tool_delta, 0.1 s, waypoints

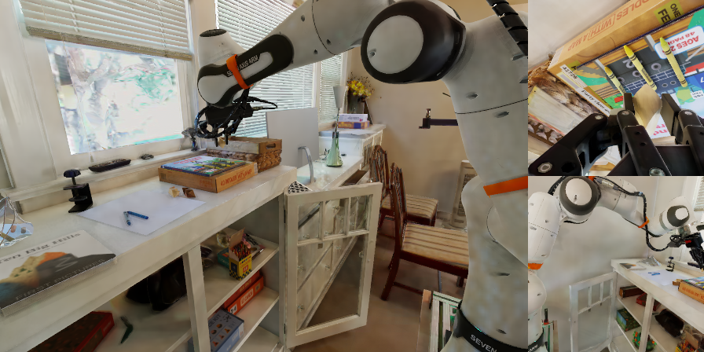R -150 135 879, -9 86 50, -92 12 -37, 31. Camera 294, -1 29 96, 100 2 0

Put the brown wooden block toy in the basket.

R461455510497495485469
